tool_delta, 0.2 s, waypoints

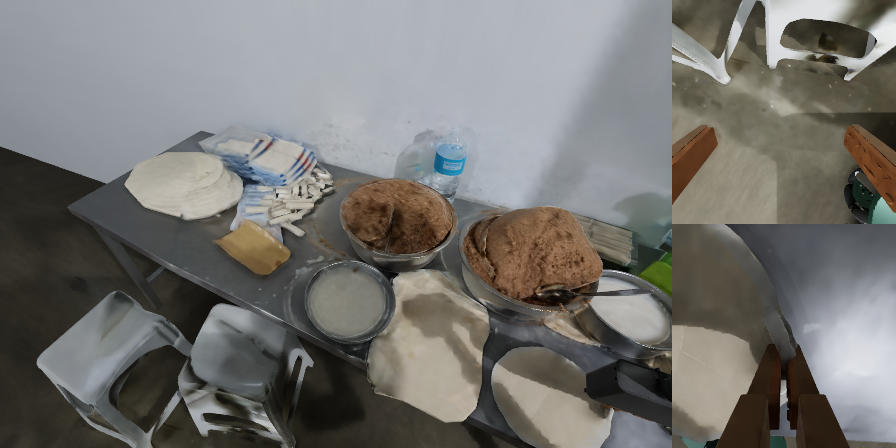R 498 639 185, 7 98 17, 93 0 -38, 2. L -420 906 98, -1 92 39, 100 0 1, 72. Base. Camera 690, 0 70 72, 100 0 0

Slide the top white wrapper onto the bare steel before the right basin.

R493513509500500500498 L500499500500500500500 B500500500
